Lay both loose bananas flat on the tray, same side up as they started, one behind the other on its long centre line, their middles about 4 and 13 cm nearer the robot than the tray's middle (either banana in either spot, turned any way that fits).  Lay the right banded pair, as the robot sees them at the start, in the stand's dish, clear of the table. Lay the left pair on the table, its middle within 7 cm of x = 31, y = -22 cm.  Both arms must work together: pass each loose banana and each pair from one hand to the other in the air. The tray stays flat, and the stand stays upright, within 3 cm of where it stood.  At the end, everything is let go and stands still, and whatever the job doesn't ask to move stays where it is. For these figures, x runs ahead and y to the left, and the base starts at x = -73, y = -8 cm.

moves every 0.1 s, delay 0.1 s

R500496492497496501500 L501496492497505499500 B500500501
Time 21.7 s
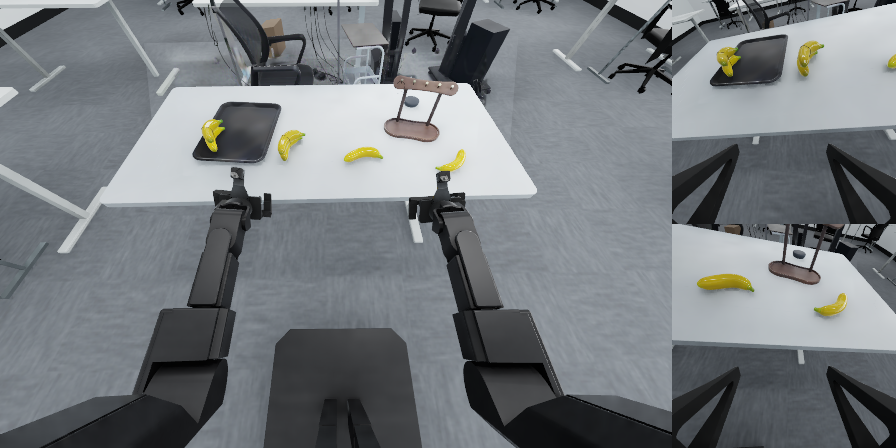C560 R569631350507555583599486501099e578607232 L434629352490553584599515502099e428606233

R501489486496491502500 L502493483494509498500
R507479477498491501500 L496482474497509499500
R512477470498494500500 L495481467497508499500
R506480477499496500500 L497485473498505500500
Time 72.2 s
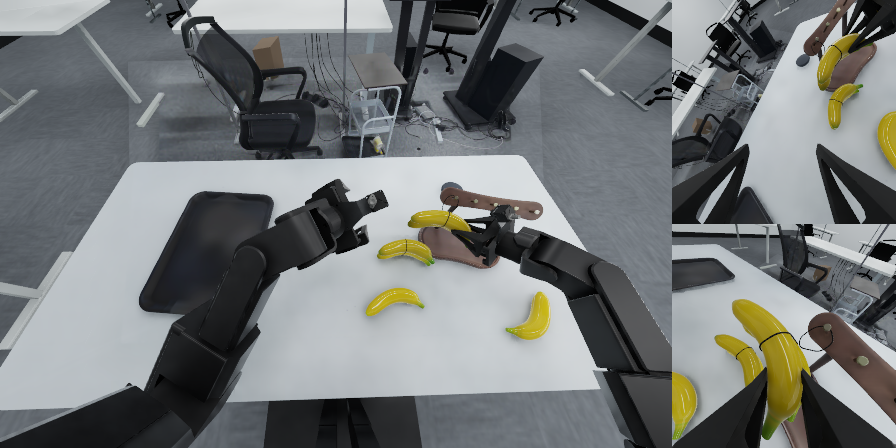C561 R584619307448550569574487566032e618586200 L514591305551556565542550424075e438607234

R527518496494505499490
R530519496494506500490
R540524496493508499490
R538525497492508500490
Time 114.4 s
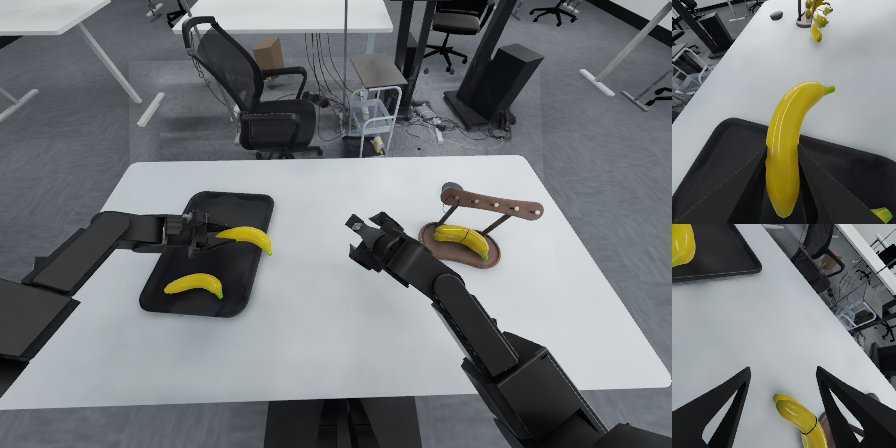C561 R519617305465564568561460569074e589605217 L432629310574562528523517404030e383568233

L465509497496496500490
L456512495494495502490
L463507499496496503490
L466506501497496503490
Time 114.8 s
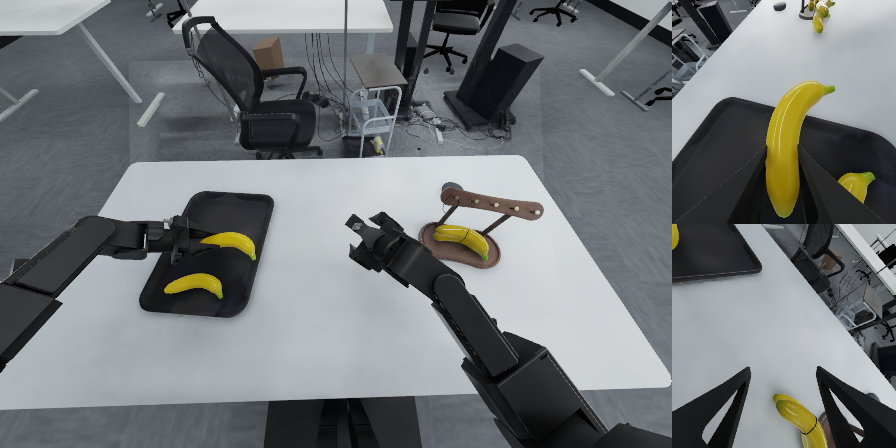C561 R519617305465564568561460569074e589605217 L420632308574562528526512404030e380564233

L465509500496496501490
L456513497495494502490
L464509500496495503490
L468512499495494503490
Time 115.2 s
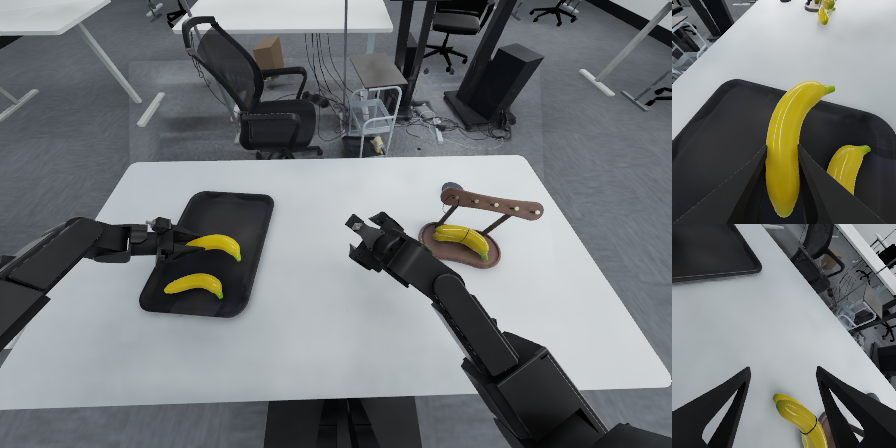C561 R519617305465564568561460569074e589605217 L410635307572563528530508405030e380561235

L469515500494494501490
L467518498494494501490
L479521500495494501490
L492523501497496501490
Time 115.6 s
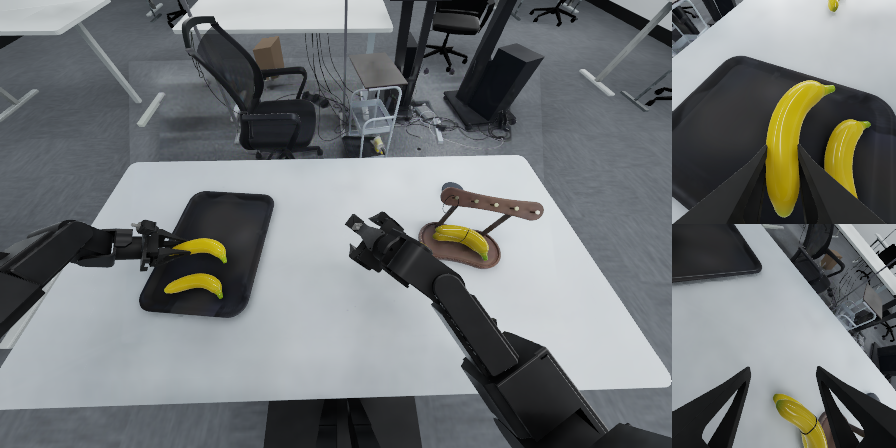C561 R519617305465564568561460569074e589605217 L399640306570566528536502407030e380560239

L500522501497498500490
L499517502498498500490
L495510503
L495509502
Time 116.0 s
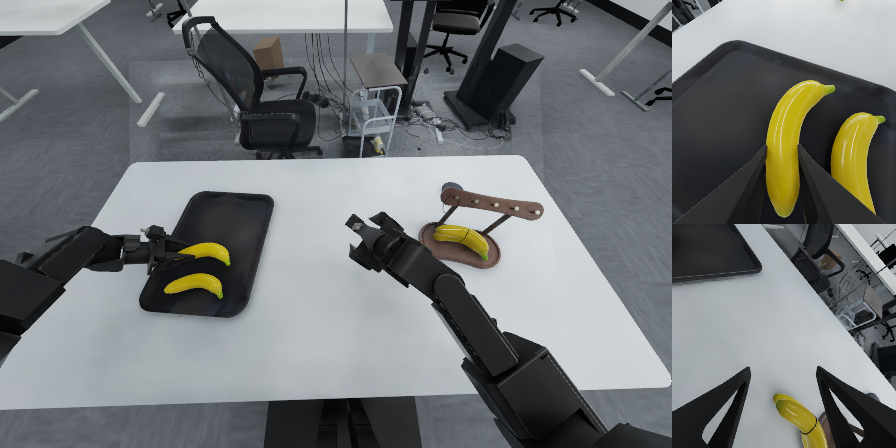C561 R519617305465564568561460569074e589605217 L400646306570566529537501407030e383563242

L497509502
L500509503
L500510502
L498510501
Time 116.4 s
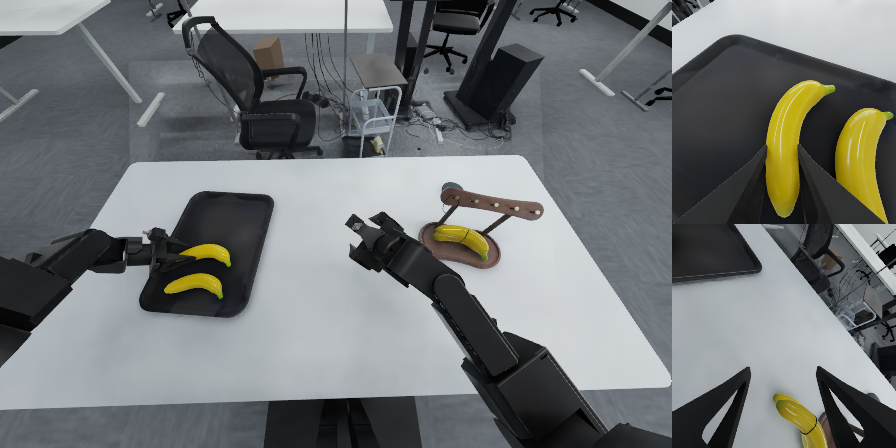C561 R519617305465564568561460569074e589605217 L399649306570566529537501407030e384564244

L498508502
L498505503
L499503503
L498502503
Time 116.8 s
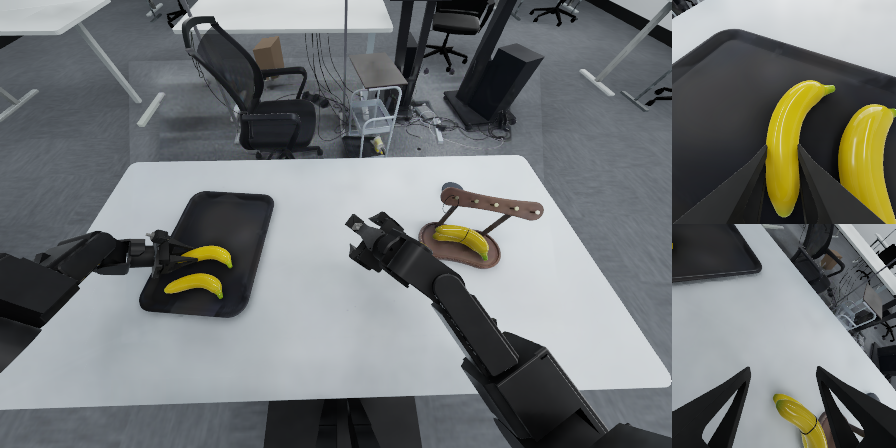C561 R519617305465564568561460569074e589605217 L399651306570566529538500407030e385565245

L499501502
L499501502
L499501503
L499501502
hold
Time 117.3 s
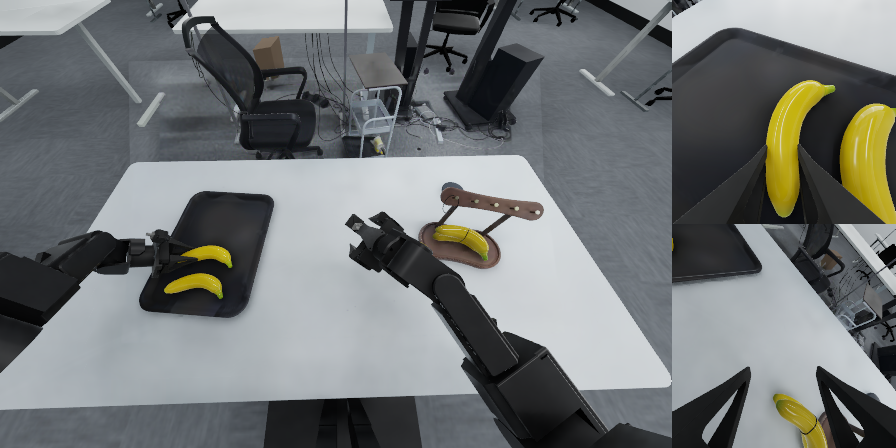C561 R519617305465564568561460569074e589605217 L399651307569566529538501408030e385565246

hold
hold
L500501499499500500535
L500500500499500500535
L500500500500500500530
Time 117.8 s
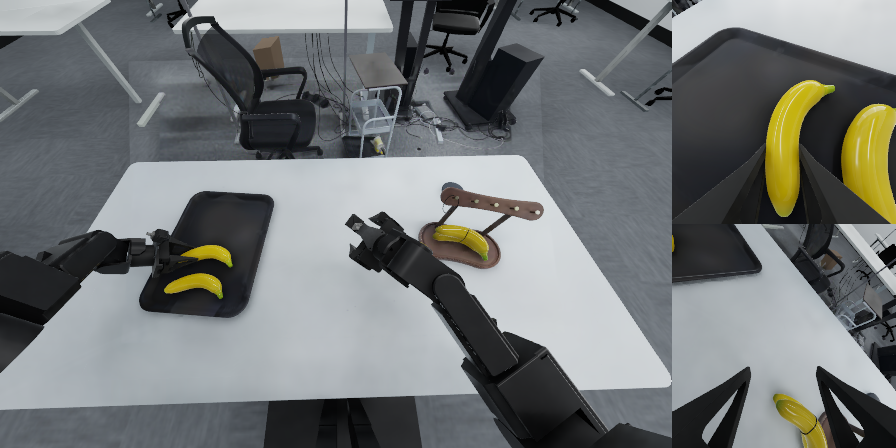C561 R519617305465564568561460569074e589605217 L399651306569566528538500408054e385565246

L500499501500500500510
hold
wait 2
L497490500
L493479498
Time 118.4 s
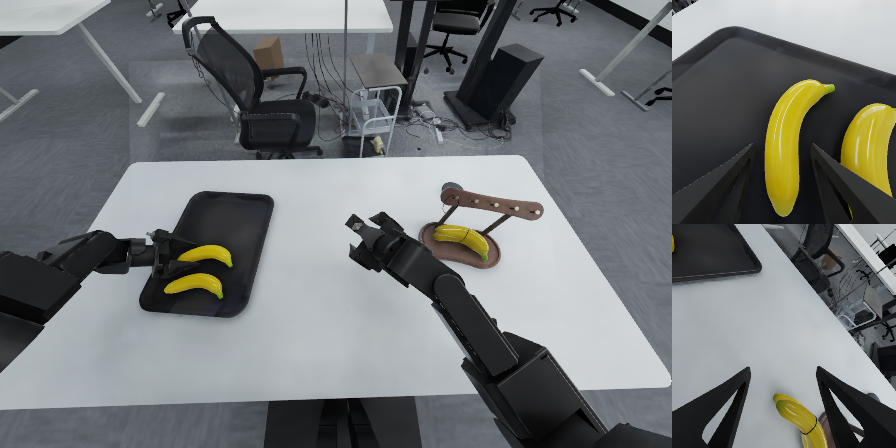C561 R519617305465564568561460569074e589605217 L399652306569567527538498408063e384563245

L488463497
L481455493
L480454490
L484455492
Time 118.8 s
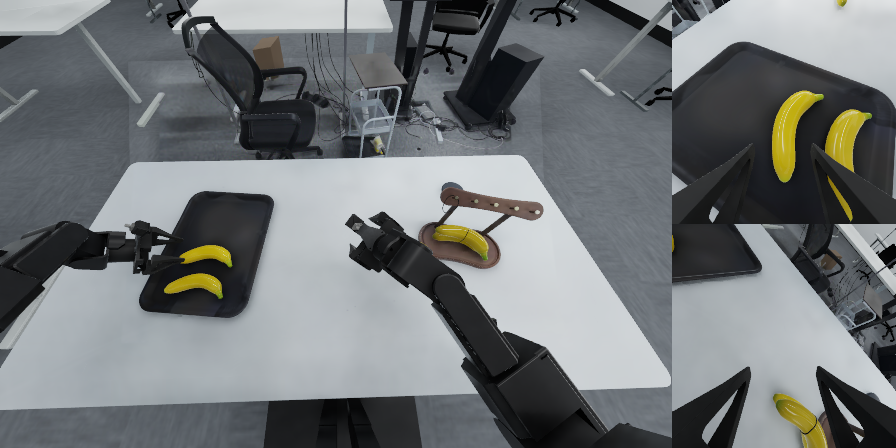C561 R519617305465564568561460569074e589605217 L394636305569566528539499408063e378557239

L486461492
L485466492
L491481494
L497493496
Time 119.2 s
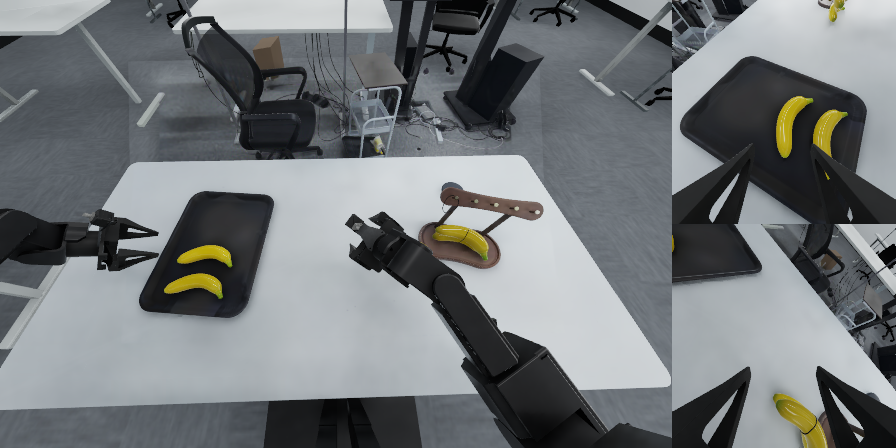C561 R519617305465564568561460569074e589605217 L388624303568567529539500408063e374549235

L501499497
L502499497
L502500497
L502500497
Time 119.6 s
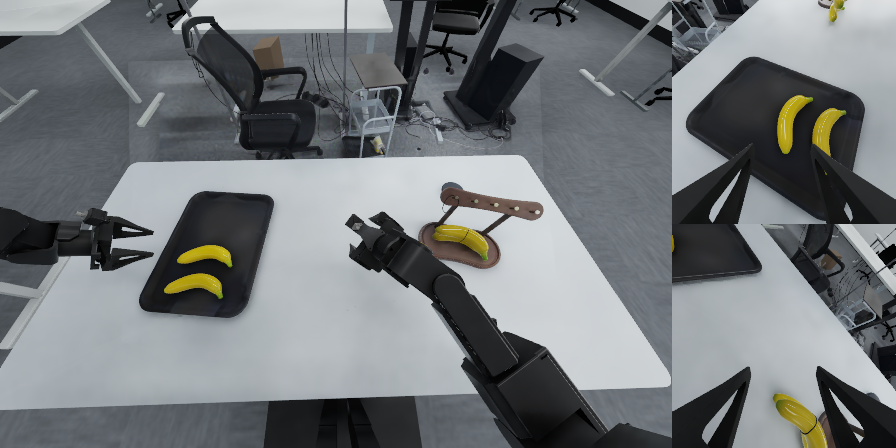C561 R519617305465564568561460569074e589605217 L388624302569567528538500408063e374548234

L502499499
hold
hold
hold
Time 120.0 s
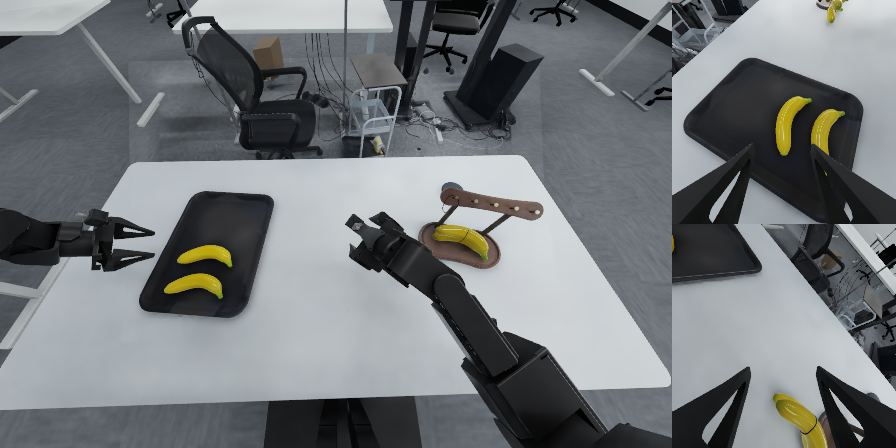C561 R519617305465564568561460569074e589605217 L389624302569566528538500407063e374548234

hold
hold
hold
hold
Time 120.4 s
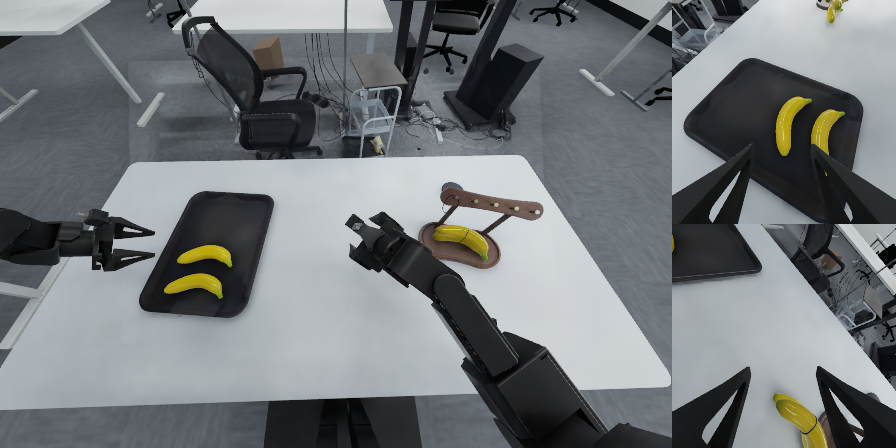C561 R519617305465564568561460569074e589605217 L389624302569566528538500407063e374548234

hold
hold
hold
hold
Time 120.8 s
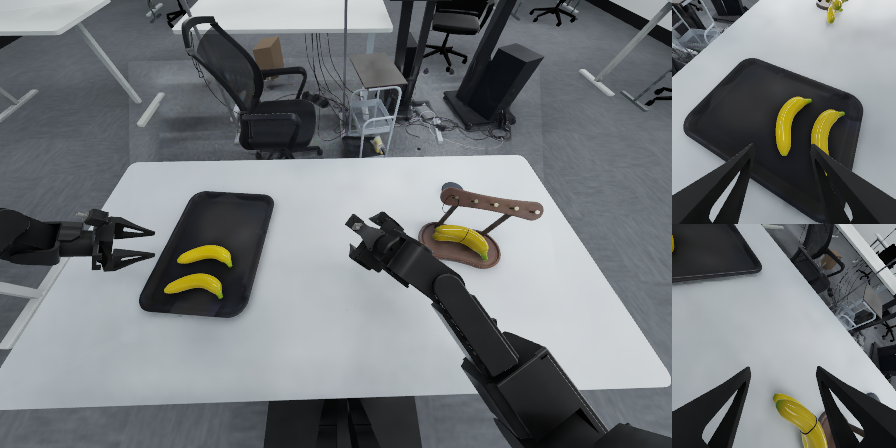C561 R519617305465564568561460569074e589605217 L389624302569566528538500407063e374548234

hold
hold
hold
hold
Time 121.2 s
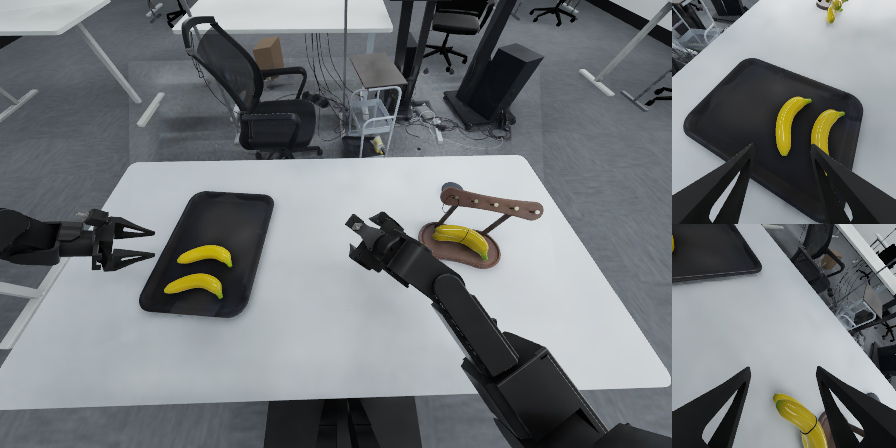C561 R519617305465564568561460569074e589605217 L389624302569566528538500407063e374548234

done
